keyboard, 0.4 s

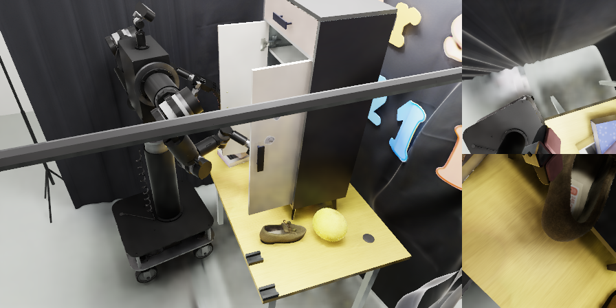R 200 1284 1546, 70 48 53, 20 58 -79, 111, tips -35 87 164, 50 205 223, 47 232 198, 45 251 166. L -202 1206 2113, 26 57 -78, -49 -62 -61, 117, tips -34 -92 163, 55 -219 212, 49 -245 186, 47 -261 153. Base. Camera 1475, 0 62 79, 100 0 0

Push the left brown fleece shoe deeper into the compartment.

R> a72 r6 s58 q4 l1 x1 index 1 0 0 middle 1 0 0 ring 1 0 0 L> x1 B 0 0 0.2
